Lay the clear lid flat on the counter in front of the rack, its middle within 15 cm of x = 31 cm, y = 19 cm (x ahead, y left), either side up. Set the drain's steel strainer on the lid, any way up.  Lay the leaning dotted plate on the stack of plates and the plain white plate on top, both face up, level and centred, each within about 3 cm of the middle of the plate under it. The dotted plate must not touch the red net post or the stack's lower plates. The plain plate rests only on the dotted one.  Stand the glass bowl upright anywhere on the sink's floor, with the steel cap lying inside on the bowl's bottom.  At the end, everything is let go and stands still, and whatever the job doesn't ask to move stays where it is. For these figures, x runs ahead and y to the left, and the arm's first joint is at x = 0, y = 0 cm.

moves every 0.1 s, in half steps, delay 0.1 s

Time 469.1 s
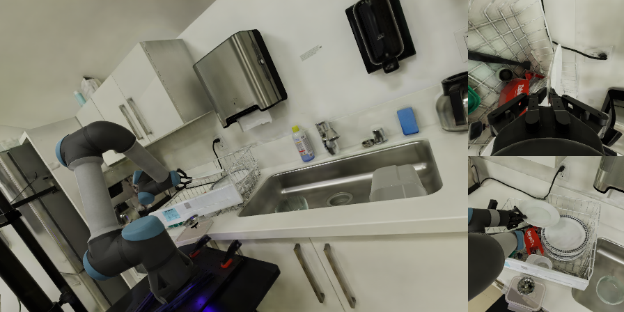C510 R395566580571557542549418528008

R659578440503582485492
R641564443503572482492
R616550451503558482492
R585536461501542483492
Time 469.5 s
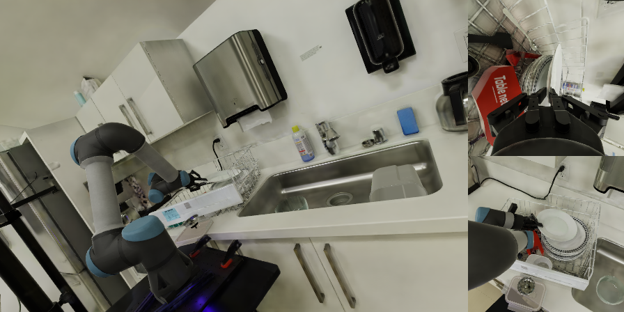C510 R414576573584553515552415509008

R554524474502528487492
R532516485501516492492
R516510491500508494492
R509506495
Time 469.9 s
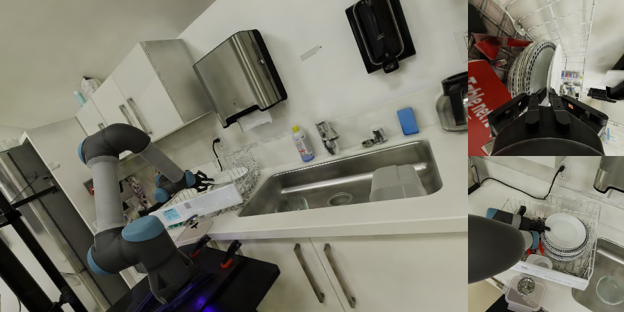C510 R422579570588548503548412502008

R505506496
R503504497
R502504499
hold
